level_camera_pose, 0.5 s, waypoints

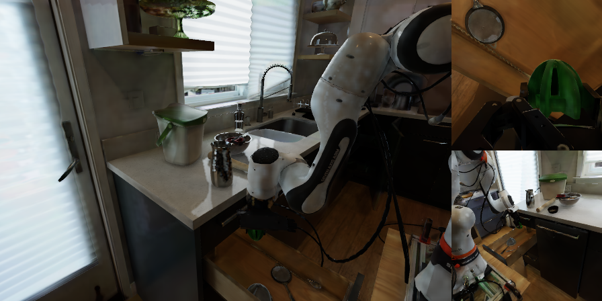R 110 551 631, 1 96 27, -100 -2 9, 60. Camera 428, 0 36 93, 100 -1 0
R528638408501596527400498509060

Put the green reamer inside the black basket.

R556591434502597526400500508019
